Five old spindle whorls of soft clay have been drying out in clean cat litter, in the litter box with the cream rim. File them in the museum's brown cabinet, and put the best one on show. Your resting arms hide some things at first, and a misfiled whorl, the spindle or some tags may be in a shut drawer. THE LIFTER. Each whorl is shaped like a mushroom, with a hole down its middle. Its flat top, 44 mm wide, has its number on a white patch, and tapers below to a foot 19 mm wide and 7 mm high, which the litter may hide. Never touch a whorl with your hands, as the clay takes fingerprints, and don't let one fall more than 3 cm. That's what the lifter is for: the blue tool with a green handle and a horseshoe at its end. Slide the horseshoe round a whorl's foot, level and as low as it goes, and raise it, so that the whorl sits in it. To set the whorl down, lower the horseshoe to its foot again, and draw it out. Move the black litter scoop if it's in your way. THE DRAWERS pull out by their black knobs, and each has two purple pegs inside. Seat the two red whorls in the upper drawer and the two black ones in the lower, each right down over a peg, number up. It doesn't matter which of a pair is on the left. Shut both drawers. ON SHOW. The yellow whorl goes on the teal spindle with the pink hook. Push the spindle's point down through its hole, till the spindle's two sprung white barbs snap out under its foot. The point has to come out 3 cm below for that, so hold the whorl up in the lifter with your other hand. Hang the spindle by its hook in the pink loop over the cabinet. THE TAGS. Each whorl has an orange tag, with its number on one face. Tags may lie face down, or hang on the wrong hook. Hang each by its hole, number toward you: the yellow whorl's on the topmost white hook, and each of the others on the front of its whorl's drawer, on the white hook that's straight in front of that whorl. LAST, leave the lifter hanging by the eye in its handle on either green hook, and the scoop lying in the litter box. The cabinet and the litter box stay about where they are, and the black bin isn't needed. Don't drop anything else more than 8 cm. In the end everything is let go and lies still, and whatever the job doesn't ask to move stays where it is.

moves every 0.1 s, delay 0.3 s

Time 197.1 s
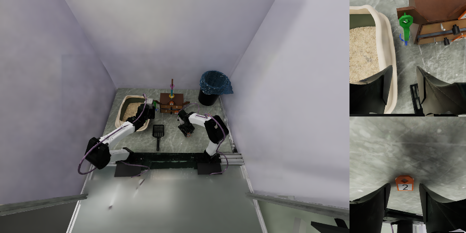C560 R540739344500600500580500561057 L462697376517550585598499480044

R500503498500499500490 L460500512500494501500
R500503498500499500490 L459500511500495501500
R500503498500499500490 L461499509501496501500
R500503498 L473499505
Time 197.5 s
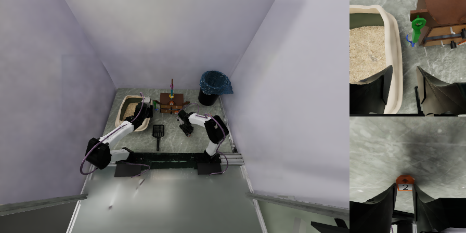C560 R539739344500600501579499561031 L453697379511551586599499487044

R500503498 L482499503501501501500
R500491498 L493499500501503501500
R500480498 L499499499501503501500
R494468507507501499490 L502499498501503501500
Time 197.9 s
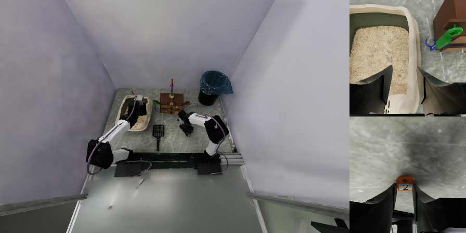C560 R539739344500600501579499561031 L441697382505551586600499495044

R488456517515504498490 L501499498
R467447538532507499490 L501499498
R452445553545510501490 L501499498
R441446561552514505490 L500499498
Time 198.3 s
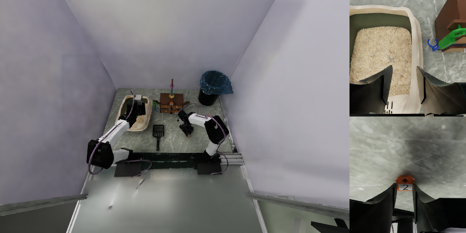C560 R538736344501600502579498561031 L441697382506551586600499494044

R436446567556519510490
R435442573558524518490
R433439576558527525490 L500503498
R434442573554528530490 L500504498
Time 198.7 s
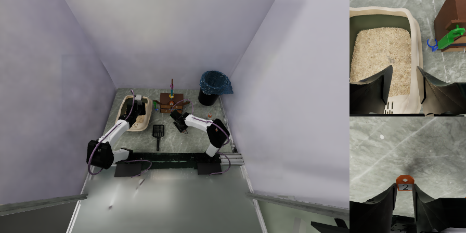C560 R522725353500592539581477554031 L441696382507550586600499492044

R436443569551528533490 L500503499
R443446564545527533490
R450447559541526532490
R467454554531521526490
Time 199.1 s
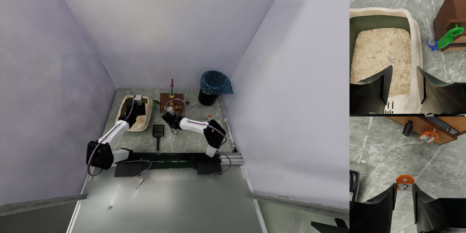C560 R503717369495565576593477527031 L441696382507550586600500492044

R483462550523516520490
R494468542516511514490
R499473538512509510490
R502474531509508507490
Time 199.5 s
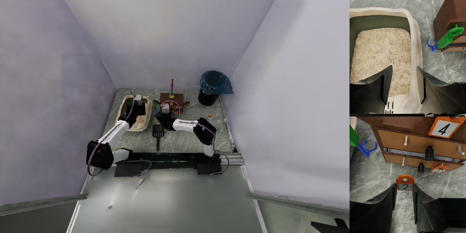C560 R490712381496542591599492508031 L441696382507550586600500492044

R502476523508506505490
R502476516507505503490
R502477514507505503490
R503478514506505502490
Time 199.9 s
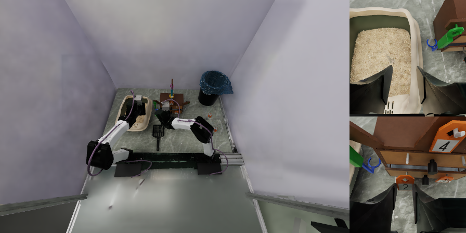C560 R489712387497538593600498504031 L441696382507550586600500492044

R503478514506505502490
R503480512505504502490
R504487509504503501490
R504495504
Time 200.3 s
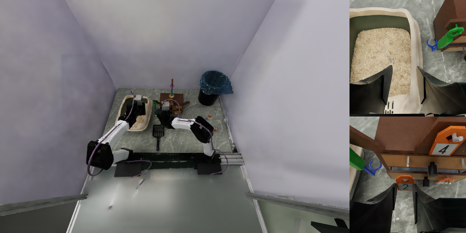C560 R488709389498535594600500503031 L441696382507550586600500492044

R501498501
hold
hold
hold
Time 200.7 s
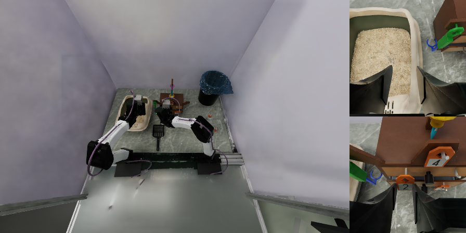C560 R489706391500532595600501500031 L441696382507550586600500492044

R500503500499500500490
R500505501
R500506504
R500506506498501500490
R500506506
R499505504
R500506500
R500506499
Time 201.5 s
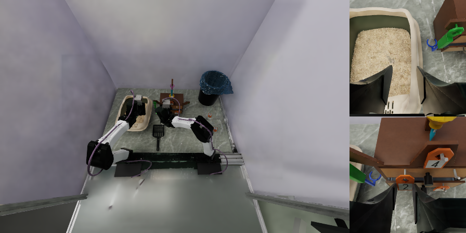C560 R489706393501531595600501498031 L441696382507550586600500492044

R500506499
R500506499
R500506499
R500506500
R499505499
R499503500
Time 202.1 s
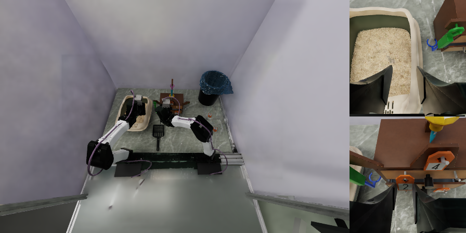C560 R490706393502532595600500498031 L441696382507550586600500492044

R498501499
R498500500
hold
hold
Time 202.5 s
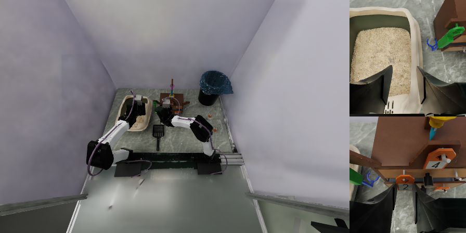C560 R490707393502533594600500498031 L441696382507550586600500492044

hold
hold
hold
R498497504503500502490
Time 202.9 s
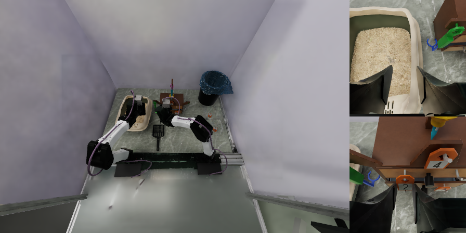C560 R489707393501533594600500499031 L441696382507550586600500492044

R495495509505499505490
R496501508508499502490
R499507506511499499490
R499507503510499499490
R501503501508500499490
R501501498504500499490
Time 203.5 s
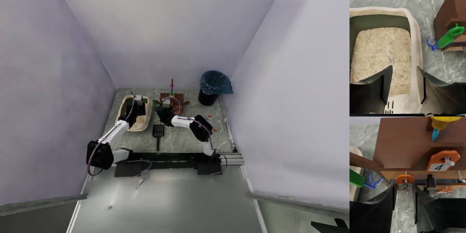C560 R488708395500530595600502499031 L441696382507550586600500492044

R501502497503499498490
R502503496502500498515
R502503496502500498515
R501502496501500498513
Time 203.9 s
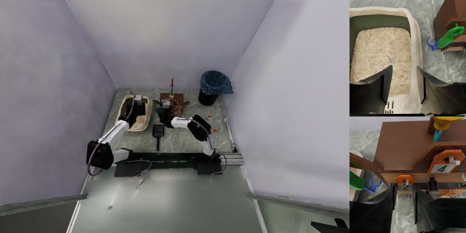C560 R488708396500525597600502499031 L441696382507550586600500492044

R502502497
R502502498
R502502498
R501501487
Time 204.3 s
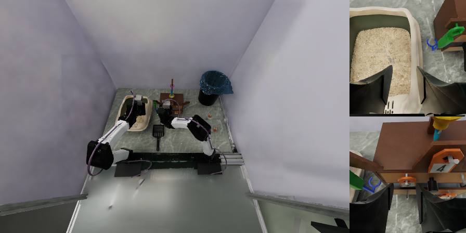C560 R489709396500523597600502500045 L441696382507550586600500492044

R500500476
R508503463496502501500
R516500458494504505500
R542495463489511510500 L510498501503498501500
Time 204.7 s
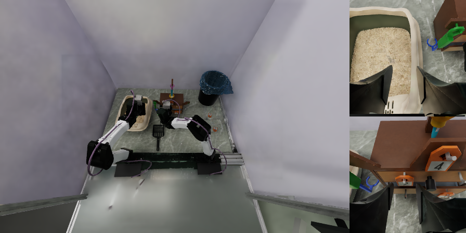C560 R490711393501524597600498499045 L441696382507550586600500492044

R562492469486517514500 L520495502506497501500
R577497475481521517510 L541493503511496500500
R586506478477524519510 L558490505515495497500
R588515481473525521511 L568496507518493495500
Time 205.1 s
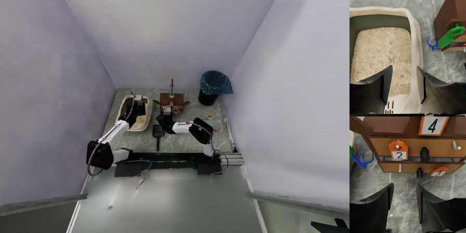C560 R496714380503533594600500496045 L443697382506550586600501492044

R586521479470525524500 L572501508520491493500
R584523481469528527506 L569512508520490492495
R582523483468531530500 L566518507520489491495
R579522487470534533508 L560524507519489491495
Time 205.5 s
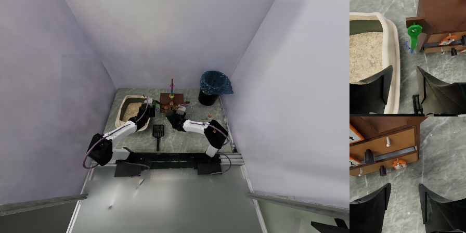C560 R523714378519551584594515470058 L466700381510542590599503488044

R576522489471535534506 L557528506518490492500
R570519492473537535508 L551526507517491492500
R564513497475538535505 L548519510517491491500
R556509506478539536505 L535501521515492490500
